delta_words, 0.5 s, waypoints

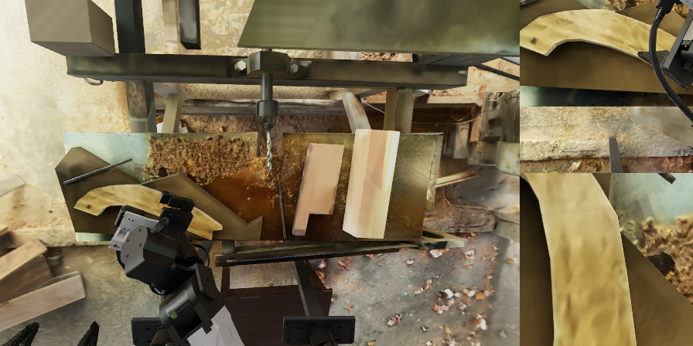R -225 525 -181, -56 79 25, 45 3 89, 94. L -302 327 -304, 0 90 43, 100 0 0, 94. Camera 637, 1 99 -17, 100 -1 0

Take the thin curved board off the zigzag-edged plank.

R left 50 down 57 away 7 tipaway 1 ccw 7 tipleft 3
